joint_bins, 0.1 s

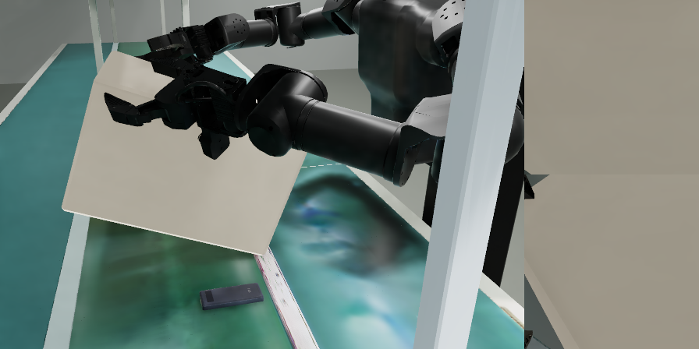R joints -44 -74 45 -112 76 -6 -4, 584 -167 382, 74 67 1, -60 66 45, 108. L joints -58 60 -57 -110 -84 -3 3, 591 73 379, 64 -75 13, 73 56 -39, 108. Camera 562 998 566, -22 -90 -38, -97 24 0

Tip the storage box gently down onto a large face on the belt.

122 136 129 139 127 118 128 255 124 122 126 137 130 122 128 255
